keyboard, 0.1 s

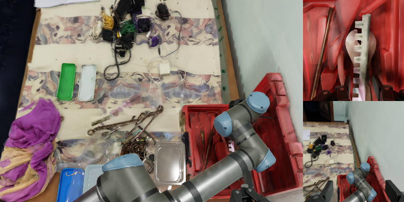R 200 427 63, 17 56 81, 98 -11 -13, 88. L 354 1101 335, -1 100 -7, 100 0 -2, 42. Camera 1153, 0 91 42, 100 0 0

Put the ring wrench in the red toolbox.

L> z7
